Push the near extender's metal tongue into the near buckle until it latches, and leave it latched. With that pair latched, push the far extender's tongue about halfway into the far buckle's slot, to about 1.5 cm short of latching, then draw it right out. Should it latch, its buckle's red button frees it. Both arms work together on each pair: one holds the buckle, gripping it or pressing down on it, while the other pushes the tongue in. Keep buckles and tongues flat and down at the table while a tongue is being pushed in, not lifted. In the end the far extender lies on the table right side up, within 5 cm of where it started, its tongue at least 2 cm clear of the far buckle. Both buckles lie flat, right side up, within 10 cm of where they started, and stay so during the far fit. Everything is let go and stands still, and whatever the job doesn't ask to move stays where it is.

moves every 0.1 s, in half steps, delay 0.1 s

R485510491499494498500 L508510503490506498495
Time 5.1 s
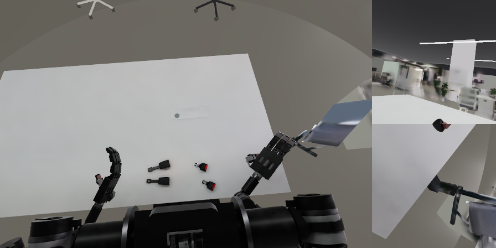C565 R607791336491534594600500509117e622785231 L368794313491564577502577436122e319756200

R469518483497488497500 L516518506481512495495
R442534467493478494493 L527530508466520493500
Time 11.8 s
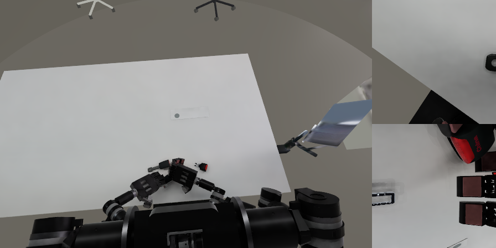C565 R482853324437576487465487593037e597787256 L436840281562561452509433426117e367781200

R490498493
R499498498
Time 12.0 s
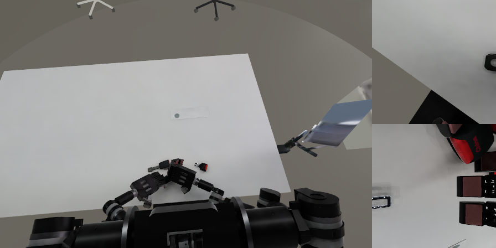C565 R481853323437576487466487593037e596787256 L436840281562561452509433426117e367781200

R505500502
R512500508
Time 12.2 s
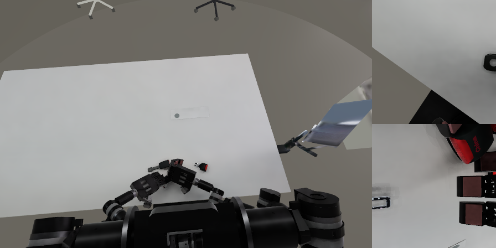C565 R481853323436576486465488593037e596787256 L436840281562561452509433426117e367781200

R516500511
R510500509
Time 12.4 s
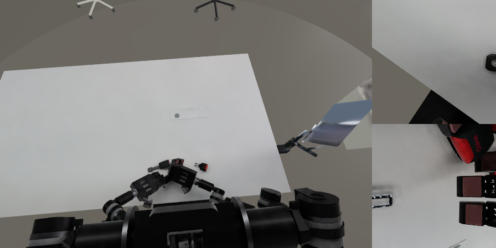C565 R482853323436576486465488593037e597787256 L436840281562561452509433426117e367781200

R503500503
hold
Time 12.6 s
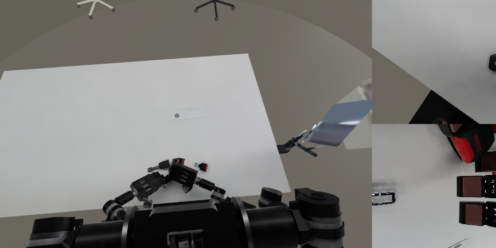C565 R483853324436576486465488593036e598787257 L436840281562561452509433426117e367781200

hold
R500500500500500500517 L497482497
R502500499500500500517 L493464494
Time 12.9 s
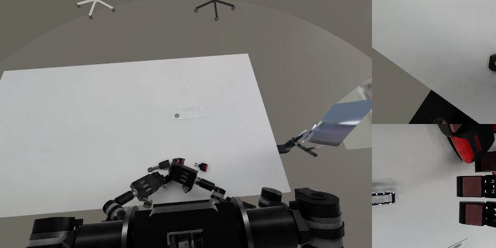C565 R483853324436576486465488593042e598787257 L436839281562561452509433426117e367781199

R503500497500500500516 L486446497
R503498497500500500511 L479432498500502500500
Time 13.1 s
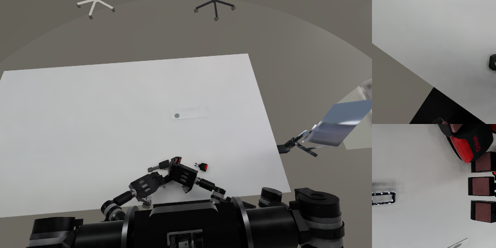C565 R483852324436576486465488593057e598787257 L435834280562561451509433426117e366781200

R503492497500500500508 L473454527500510500500
R501486497 L467480558502516499500
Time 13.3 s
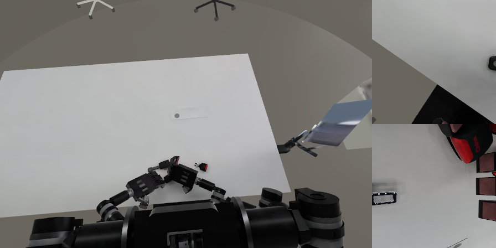C565 R484852324436576486465488593066e599787256 L433828281561561450507432427117e364781203

R502462499 L461492576503518501500e459506595
R504440498 L460498579501520502500e464502597
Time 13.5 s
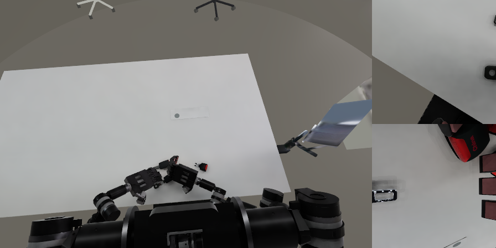C565 R484849323436576486465488593068e600788255 L429827287558561446502433426117e359782212

R529448502500514500500 L462498582500520500500
R552462503500524500500 L460498583502520499500
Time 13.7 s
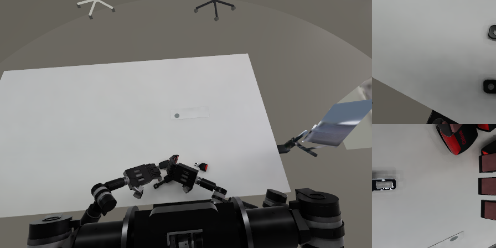C565 R485843324436576488467487594068e603788252 L425827295553561441496433426117e355782223

R588480501496540502507e505494382 L462498578502518499500
R615490504498552501507e490480358 L463498575500518500500
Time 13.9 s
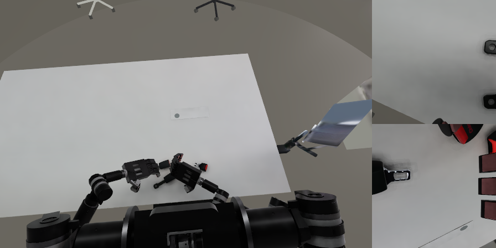C565 R492839325436577496478486597071e603788242 L421827304549561438490433426117e351781233

R612496497495550502505 L475500552500512500500
R604496498496546502500 L485498531500506500500
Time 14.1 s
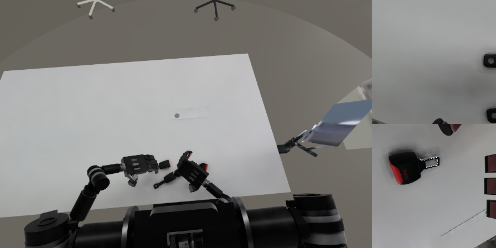C565 R505838325436576509497487599076e601785227 L418827311545561435486433427117e349779241

R576496499498534501500 L494500511
R551500497496524502500 L500498504
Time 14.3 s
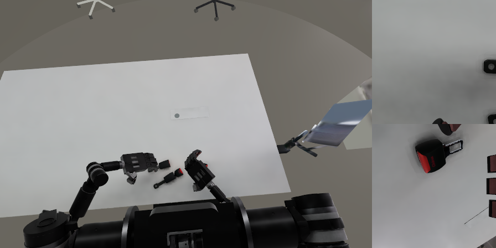C565 R515838326438576518513487598078e598782217 L416827313543561434484433428117e349778244

R523500498498512501500
R504500498e510502502
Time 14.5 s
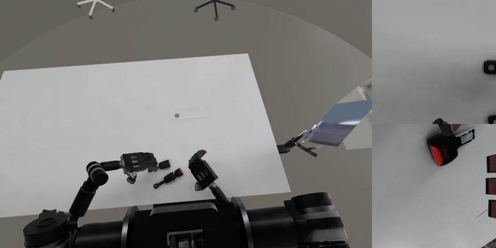C565 R520838326439576522520488597078e595780213 L416827313543561434484433428117e348778244

Re514506507
hold
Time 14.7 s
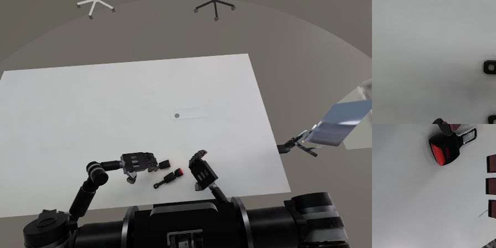C565 R520838325440577522521488597078e596780213 L416827313543561434484433428117e348778244

hold
hold
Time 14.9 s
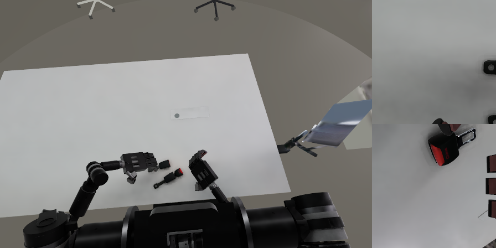C565 R520838325439576522520488597078e596780213 L416827313543561434484433428117e348778244

hold
hold
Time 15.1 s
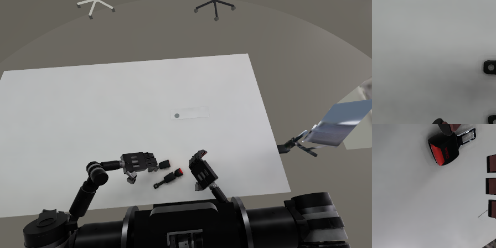C565 R520838326439576522521488597078e596780213 L416827313543561434484433428117e348778244

R512512508 L503520501
R524526516 L504538500
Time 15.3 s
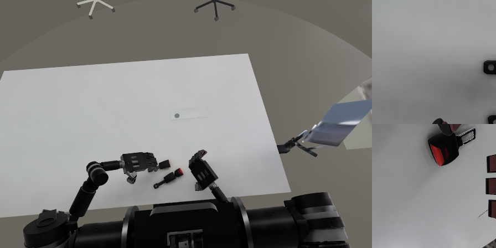C565 R520838326439576522521488597078e597781214 L417828314543561434484433427117e349779244

R530544519 L506546499
R534558522503498501500 L508550499500498500500
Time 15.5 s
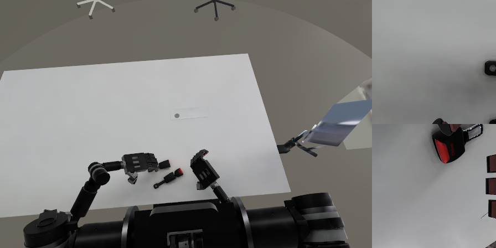C565 R523842327439576522521489597078e600782217 L417832314543562434484433427117e350779243

R520554515 L519530498500492500500
R507546506 L529510496500490500500
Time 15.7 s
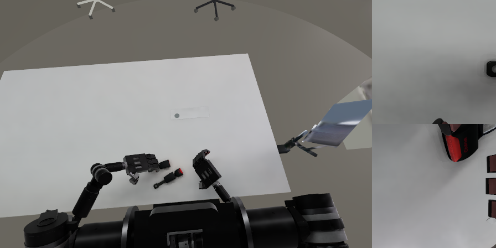C565 R526848329438575522520488597078e603784222 L418836314544562435486433427117e351780242

R500524504499500498491 L541504493500486500500
R500506509499500498491 L550502489500480500500
